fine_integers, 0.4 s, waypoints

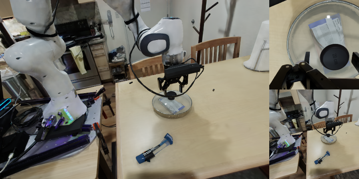R 531 -65 88, 2 -1 -100, -100 3 -2, 76. Camera 304 -588 494, 6 84 -54, 97 -17 -16
53053,-6520,8762,-21813,22472,-270,7586

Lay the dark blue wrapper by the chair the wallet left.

43842,-17604,12360,-15318,27449,15,7535
